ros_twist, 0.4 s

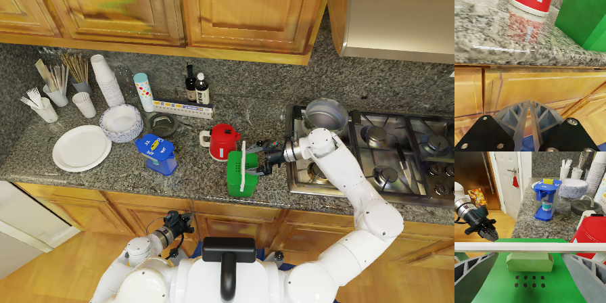R 469 -63 179, 1 88 -47, 100 -1 0, 77. L 327 156 -33, 72 -49 -50, -39 -87 30, 0. Camera -104 6 1113, 55 1 -83, 3 -100 1

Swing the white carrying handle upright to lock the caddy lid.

right_twist: {linear: {x: 0.000, y: -0.031, z: 0.014}, angular: {x: 0.00, y: 0.00, z: 0.00}}
right_gripper: {position: 0.078}
left_twist: {linear: {x: 0.000, y: 0.000, z: 0.000}, angular: {x: 0.00, y: 0.00, z: 0.00}}
left_gripper: {position: 0.041}
